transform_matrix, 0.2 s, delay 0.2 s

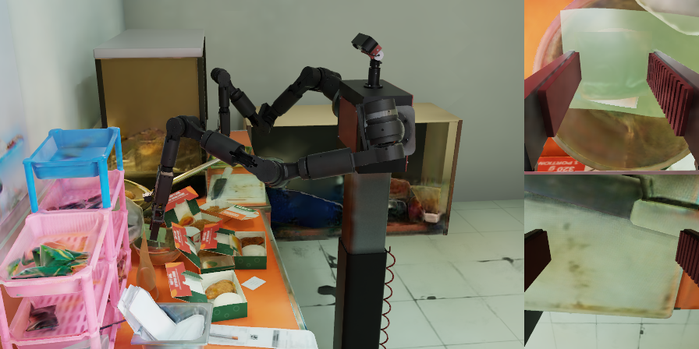R 442 -434 128, -1 0 -100, 1 -100 0, 86. L 701 236 106, 25 2 -97, 13 -99 1, 49. Camera 508 1778 859, -10 -93 -34, -99 10 0
right matrix: 1.000 0.013 -0.007 0.442 0.013 -1.000 -0.003 -0.434 -0.007 0.003 -1.000 0.128; gripper: 0.086
left matrix: 0.960 0.128 0.249 0.701 0.126 -0.992 0.024 0.236 0.250 0.008 -0.968 0.106; gripper: 0.049

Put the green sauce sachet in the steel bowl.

right matrix: 1.000 0.013 -0.007 0.443 0.013 -1.000 -0.002 -0.434 -0.007 0.002 -1.000 0.128
left matrix: 0.973 0.111 0.204 0.688 0.107 -0.994 0.032 0.234 0.206 -0.009 -0.978 0.055; gripper: 0.045
